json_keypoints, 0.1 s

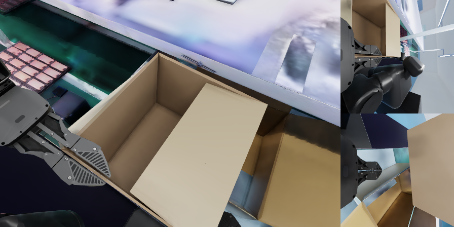R 229 -42 142, 33 76 -56, 93 -36 6, 0. L 132 198 462, 1 -88 -47, -100 0 -2, 8. Camera 131 66 758, 46 28 -84, 52 -85 0
{"right": {"points": [189.8, -133.8, 209.3, 219.9, -38.7, 141.9, 238.6, -45.9, 143.1]}, "left": {"points": [130.2, 304.1, 518.8, 117.7, 198.2, 462.1, 145.6, 198.2, 462.6]}}

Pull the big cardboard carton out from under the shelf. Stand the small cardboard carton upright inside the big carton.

{"right": {"points": [182.4, -135.9, 169.5, 226.7, -43.8, 105.8, 244.0, -53.9, 106.4]}, "left": {"points": [130.1, 303.9, 518.8, 121.4, 198.0, 462.1, 141.4, 198.1, 462.5]}}
